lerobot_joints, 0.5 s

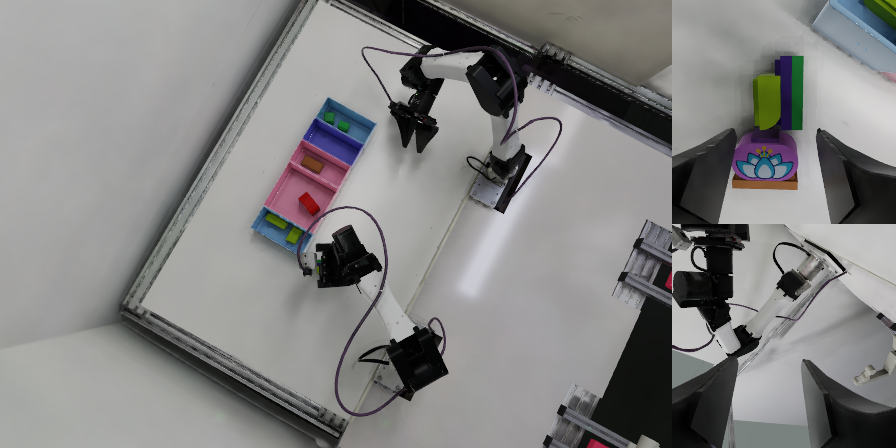R joints -14 119 71 -84 -64 5, 266 -213 146, -6 94 -33, -75 -26 -61, 53. L joints -33 94 56 -35 -32 -61, 302 183 70, 49 31 -82, 53 -85 0, 65. Camera 276 203 1336, 6 -10 -99, -88 -48 0
{"right_j1.pos": -14.4, "right_j2.pos": 118.7, "right_j3.pos": 70.9, "right_j4.pos": -83.6, "right_j5.pos": -64.0, "right_j6.pos": 5.1, "right_grip.pos": 60, "left_j1.pos": -33.3, "left_j2.pos": 94.0, "left_j3.pos": 55.6, "left_j4.pos": -35.1, "left_j5.pos": -32.0, "left_j6.pos": -60.7, "left_grip.pos": 74}

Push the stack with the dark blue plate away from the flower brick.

{"right_j1.pos": -14.4, "right_j2.pos": 118.7, "right_j3.pos": 70.9, "right_j4.pos": -83.6, "right_j5.pos": -64.0, "right_j6.pos": 5.1, "right_grip.pos": 58, "left_j1.pos": -31.7, "left_j2.pos": 97.3, "left_j3.pos": 54.9, "left_j4.pos": -31.2, "left_j5.pos": -31.4, "left_j6.pos": -59.0, "left_grip.pos": 74}
